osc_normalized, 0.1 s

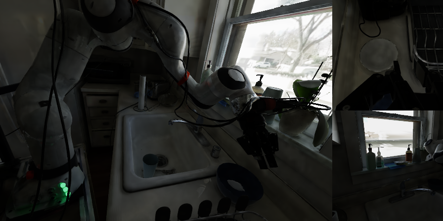R 529 -444 227, -23 -72 -66, -93 36 -6, 31. Camera 85 -500 506, 55 72 -42, 82 -56 11

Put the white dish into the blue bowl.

[-0.002, -0.024, -0.012, 0.048, -0.090, -0.060, 0.28]
